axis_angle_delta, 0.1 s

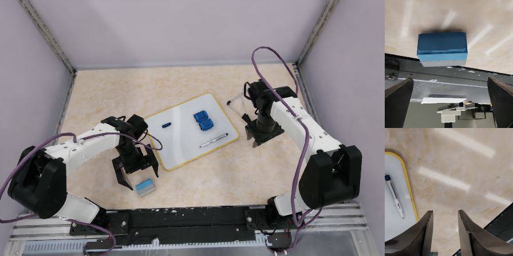R 249 -251 132, 6 -15 -99, -91 -42 1, 32. L 141 153 73, -22 -14 -97, 43 -90 3, 91. Camera -115 -33 874, 50 0 -87, -3 -100 -2

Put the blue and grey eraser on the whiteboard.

right position: 0.0 0.0 0.0
left position: -1.1 0.6 -0.1; rotation: 0.74 0.55 0.39 2.5; gripper: 9.2
